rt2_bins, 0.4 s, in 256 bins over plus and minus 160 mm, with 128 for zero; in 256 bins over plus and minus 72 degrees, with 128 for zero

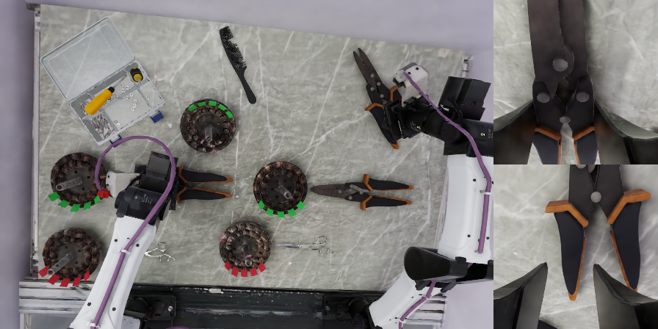R 530 -334 63, 29 19 -94, 54 -84 0, 46. L 337 225 17, 1 18 -98, 100 -5 0, 55. Camera 477 96 804, -10 -8 -99, 5 -100 8

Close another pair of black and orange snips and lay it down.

0 128 128 128 128 128 128 122 127 127 128 128 128 128 39
